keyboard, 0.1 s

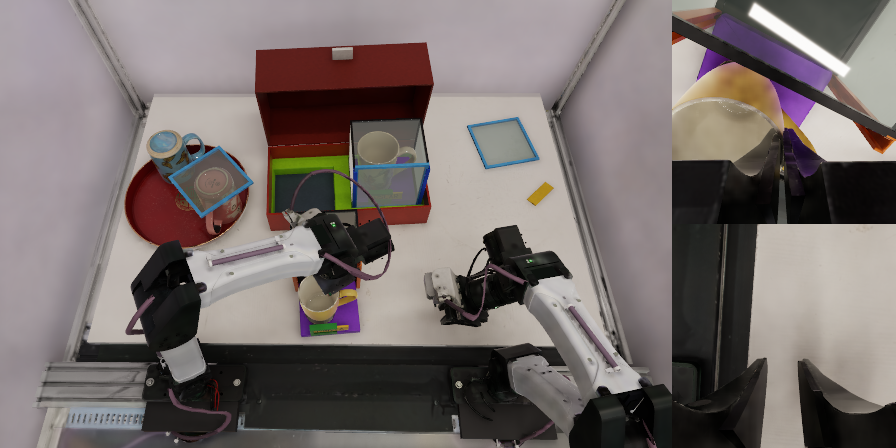R 199 885 292, -70 72 -3, -8 -3 100, 25. L -16 869 353, -15 93 35, 84 -7 54, 5. Camera 981, -1 87 49, 100 1 0

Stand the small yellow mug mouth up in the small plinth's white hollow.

L> a1 f2 w1 j1 x5
